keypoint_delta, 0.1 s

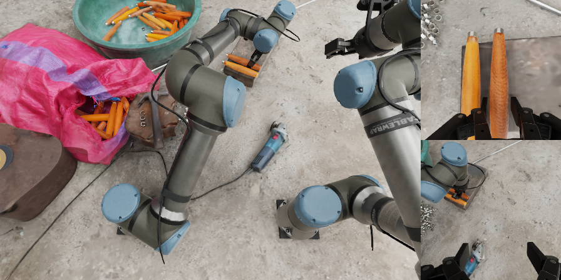R 375 543 545, 0 87 50, 100 1 -2, 88. L 181 891 852, -27 95 14, 47 1 88, 38. Camera 977, -1 89 45, 100 1 0

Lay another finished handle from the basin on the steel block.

L482461510505501506498501498
